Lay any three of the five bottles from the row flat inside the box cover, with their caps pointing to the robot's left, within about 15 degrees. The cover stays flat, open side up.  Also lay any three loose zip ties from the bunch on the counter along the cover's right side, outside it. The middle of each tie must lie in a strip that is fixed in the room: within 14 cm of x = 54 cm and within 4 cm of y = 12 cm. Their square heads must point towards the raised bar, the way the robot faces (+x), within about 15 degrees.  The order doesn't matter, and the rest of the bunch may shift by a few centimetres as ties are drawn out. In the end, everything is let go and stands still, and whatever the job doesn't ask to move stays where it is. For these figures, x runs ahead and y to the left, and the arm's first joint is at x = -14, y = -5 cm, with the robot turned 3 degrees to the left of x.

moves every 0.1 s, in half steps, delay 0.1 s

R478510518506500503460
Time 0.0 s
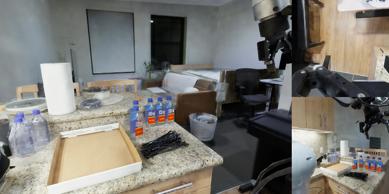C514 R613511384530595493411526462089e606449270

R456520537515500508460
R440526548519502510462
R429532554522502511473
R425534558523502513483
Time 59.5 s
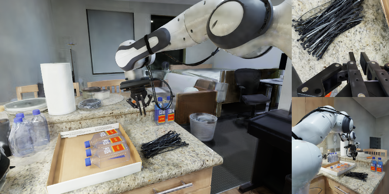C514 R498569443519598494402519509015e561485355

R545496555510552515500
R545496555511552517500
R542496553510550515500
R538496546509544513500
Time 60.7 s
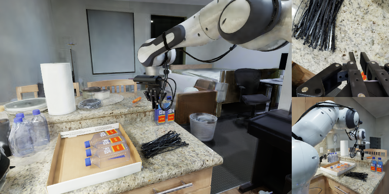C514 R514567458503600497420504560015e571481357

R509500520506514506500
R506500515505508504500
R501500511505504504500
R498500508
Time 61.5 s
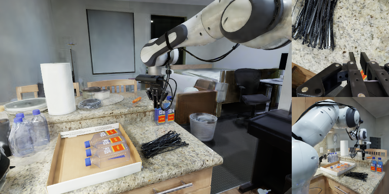C514 R515567460501600499424501565015e572480357

R497500504
hold
hold
hold
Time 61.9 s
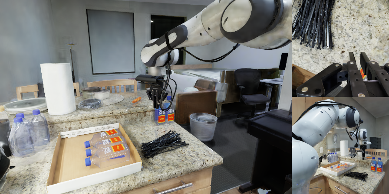C514 R515567461500600500424500565015e572480357

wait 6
R525516491501504497500
R549532481503508496500
R551534477503510496500
R564538468503514496500
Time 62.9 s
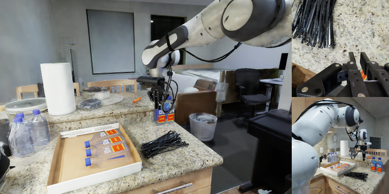C514 R518570461501600501425500566015e572478356

R570538461504516495500
R572538457504518495500
R559530462504514495500
R551524464504514495500
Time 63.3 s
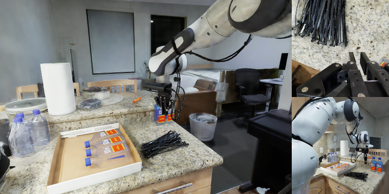C514 R528577457503600502429501570015e575473353

R544520468504512495500
R540518472504510495500
R535516477504510495500
R529514482503508496500
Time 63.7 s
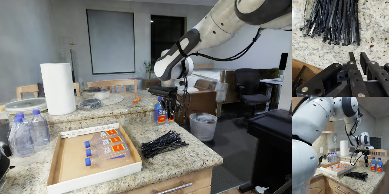C514 R534580453504600503432501574015e577470350

R525510487503506496500
R520508491504506495500
R517508493504506495500
R517508493504504495500
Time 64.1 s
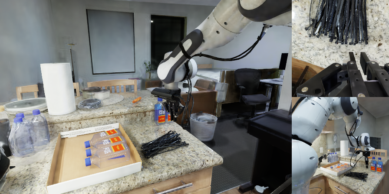C514 R538583451505600503434501575015e578468349

R517508493504504495500
R513504495503504496500
R508502498
hold
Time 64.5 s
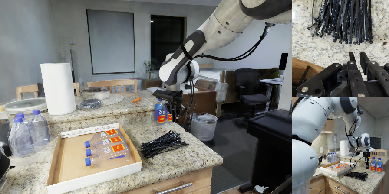C514 R540584450505600503435501576015e579467348

hold
hold
hold
hold
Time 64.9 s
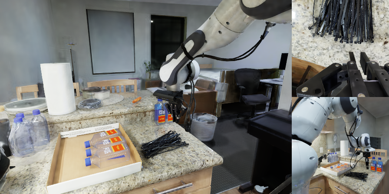C514 R541584450506600504436501577015e579467348

hold
hold
hold
hold
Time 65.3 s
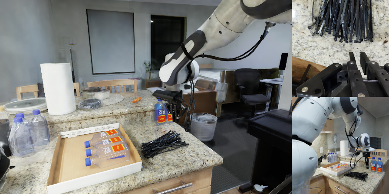C514 R540584450507600505436501577015e579467348

hold
hold
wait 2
R498522496
R495540496500502500500
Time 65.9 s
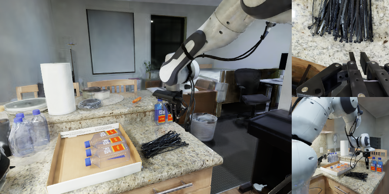C514 R540584450507600505436501577015e579467348

R496540497
R496546500
R496546505
R494544506
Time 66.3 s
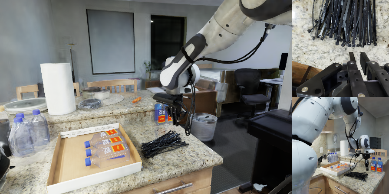C514 R541588449507600504437501578015e579468349

R495540507
R495536507
R495532507
R495530507
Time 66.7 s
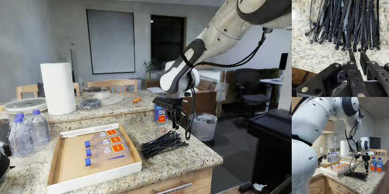C514 R540593449506600504437501578015e578470351

R497530506
R498528508
R498522508
R498516508
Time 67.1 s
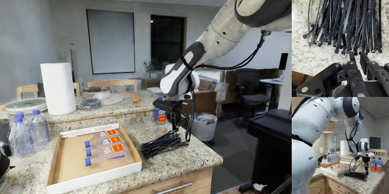C514 R540596448506600504437501578015e578471352

R498512508
R498510508
R498508508
R498506510
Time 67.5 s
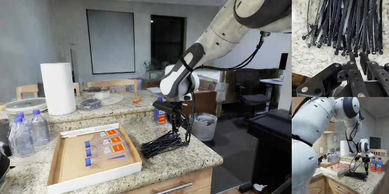C514 R540597448506600504437501578015e578471352

R498504510
R498502508
R498500505
hold
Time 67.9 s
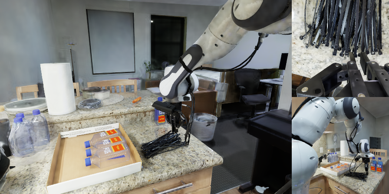C514 R540598449507600505437501578015e577472353

hold
hold
hold
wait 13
R500498500500502500484
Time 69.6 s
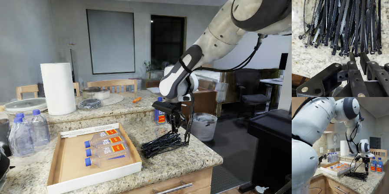C514 R540598450507600504437501578015e577473353

R500498500500502500484
R500498500500500500488
R500498500500500500493
R500498500500500500493
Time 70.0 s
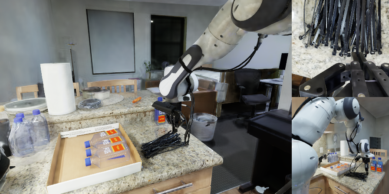C514 R540598449507600504437501578007e577473353

R500498500500500500493
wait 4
R519490515
R538480529
R530454534500494500493
R512432532500486500493
R460418514501474502494
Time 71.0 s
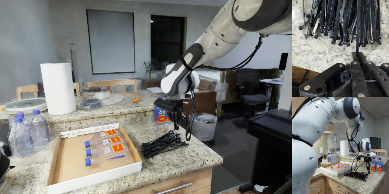C514 R543594453508600505437501578007e578472353

R417414497499464503494
R394432493499458503494
R393452498498454501494
R420474507498460501494
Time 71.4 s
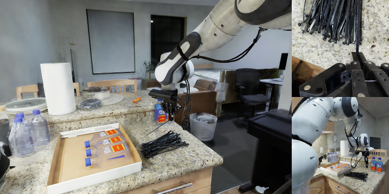C514 R532582453506600506426500567007e577470350

R432490518500460500494
R441502529500462500494
R444508532500464500494
R457512530498472501494
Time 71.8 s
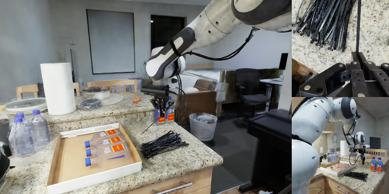C514 R521577453505600507415500553007e574471350

R460512528498476501494
R465512528500478500494
R467510527500478500494
R469510523500480500494
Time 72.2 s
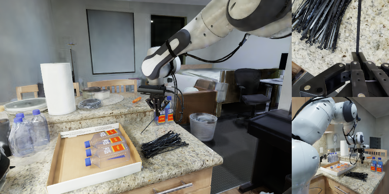C514 R516577455504600507410500544006e572474353

R472510520500482500494
R475510520500482500494
R476510519500484500494
R476510519500484500494
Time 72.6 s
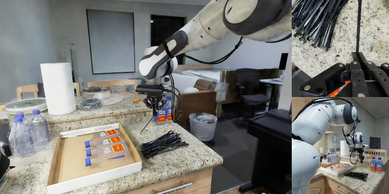C514 R513576457504600508407501537006e571476354

R480512518500486500494
R486512516500490500494
R490514515500492500494
R493512513500494500494
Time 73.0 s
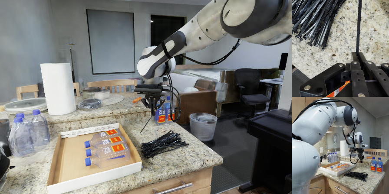C514 R511576457504600508406501534006e570478355

R493512513
R495512512
R494510510
R497508506
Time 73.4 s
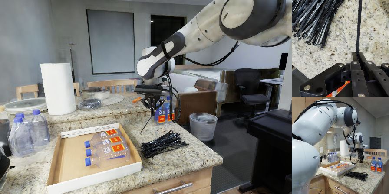C514 R510577458504600508405501532006e570479355

R498504505
hold
hold
hold
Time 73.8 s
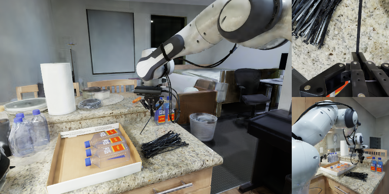C514 R510578459504600508405501531006e569480356

hold
hold
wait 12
R481498503507488501494
R460496510512478501494
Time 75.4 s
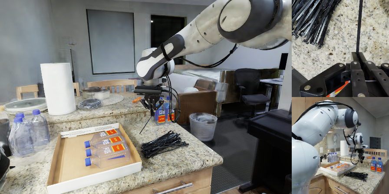C514 R510578459503600508405501531006e569480356

R435494519519466501494
R418494528524458503494
R407498534527454504494
R403502538530452505494
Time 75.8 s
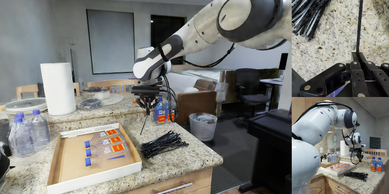C514 R502576461502599516401500515006e568480356

R402504541530450505494
R401504544530450505494
R402502546528450506494
R399500549528450506494
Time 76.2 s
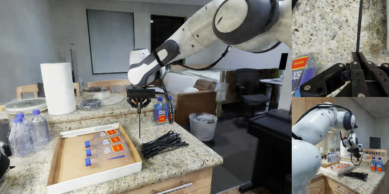C514 R489575464496596528401499490006e565482355

R403522552527454504494
R407544552525458505494
R426548544519470506494
R446566540514482504494
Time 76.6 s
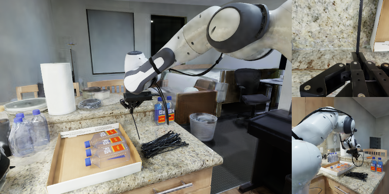C514 R478577468488592537405501468006e562488357

R462578539509490504494
R468584538507494505494
R471572536507496505494
R473566535509498504494
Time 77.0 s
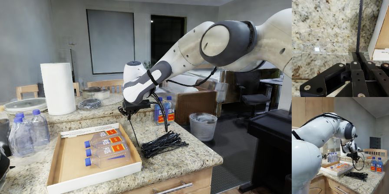C514 R475588470486592537407501463006e559496360

R476558531509498504494
R475550529508498502494
R476546527508498502494
R477538526508498502494
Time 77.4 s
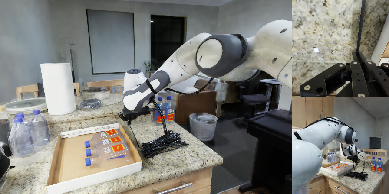C514 R475596472486592537407500463006e558502362

R478532523508498502494
R478528523509498504494
R478526523509498504494
R480524522509498504494
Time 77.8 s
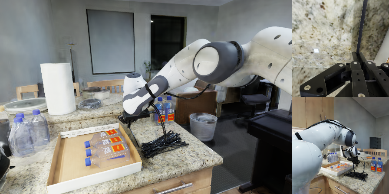C514 R474601472486592537407500463006e557506363

R480524522508498502494
R481520519508498502494
R481514519508498502494
R482510517508498502494
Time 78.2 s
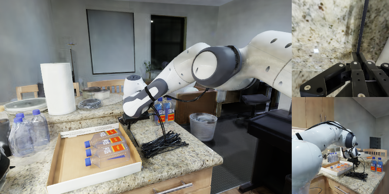C514 R474603473485592537407500463006e557509363

R482506517508498502494
R483506516508498502494
R483506516508498502494
R484506513506498503494
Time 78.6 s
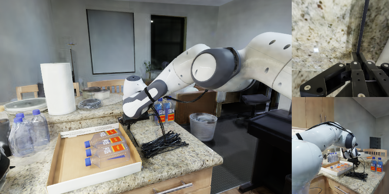C514 R473604474485591538407500463006e556510363

R489506508
R494504506
hold
hold
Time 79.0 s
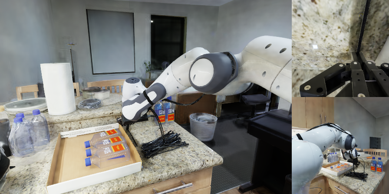C514 R471605475484590541407500462006e555513363

hold
R501496497
R501498497
R501498497
R503498496
R503498496
R503498496
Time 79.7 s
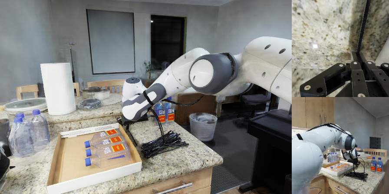C514 R471604476484590541407500462006e555513363

R503498496
R503498496
hold
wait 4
R503500496
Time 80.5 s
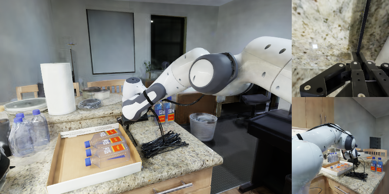C514 R471604476483590541407500462006e555513363

R502500495
R502502495
hold
hold
